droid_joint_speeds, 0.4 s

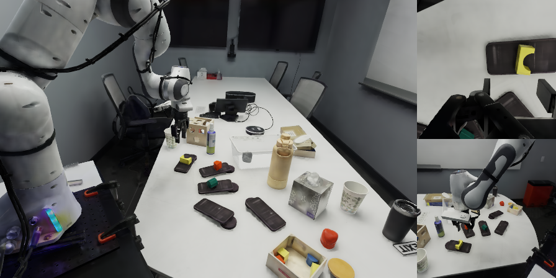R joints 10 37 17 -112 -18 147 94, 540 287 177, -1 3 -100, 83 56 1, 59. Camera 83 -608 653, 52 74 -43, 83 -56 3

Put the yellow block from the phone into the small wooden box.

[0.10, 0.32, -0.08, 0.29, 0.02, 0.02, 0.10, 0.32]
